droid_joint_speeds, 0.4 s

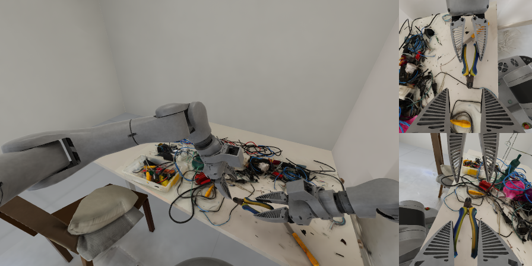R joints -117 -68 25 -123 27 -12 41, 262 -195 88, 41 64 -65, 91 -36 22, 55. L joints 5 35 73 -120 -1 50 -66, 307 -95 146, 9 -43 -90, -88 40 -28, 71. Base. Camera -118 24 617, 87 0 -49, 0 -100 0

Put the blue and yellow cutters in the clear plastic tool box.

[0.32, -0.09, -0.27, -0.14, -0.06, -0.13, -0.08, 0.88, 0.00, 0.00, 0.00, 0.00, 0.00, 0.00, 0.00, 0.42, 0.000, 0.000, 0.000]
